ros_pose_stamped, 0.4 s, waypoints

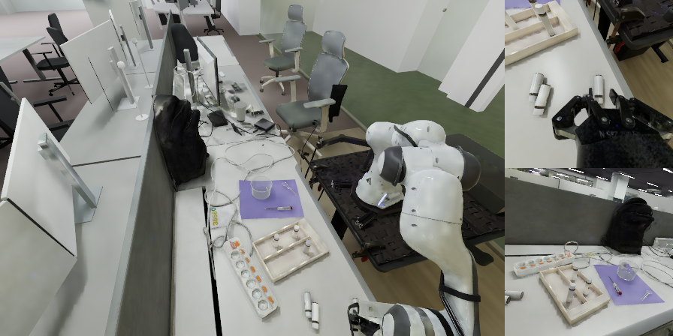R 335 435 46, -22 -57 -79, -93 37 -1, 46. Camera 746 550 931, -18 -71 -68, -97 25 -1
pose: {position: {x: 0.3346, y: 0.4349, z: 0.0463}, orientation: {x: 0.528, y: -0.785, z: 0.185, w: 0.268}}
gripper: {position: 0.0464}

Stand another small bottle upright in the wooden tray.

pose: {position: {x: 0.3297, y: 0.4243, z: 0.0130}, orientation: {x: 0.528, y: -0.784, z: 0.185, w: 0.269}}
gripper: {position: 0.0462}
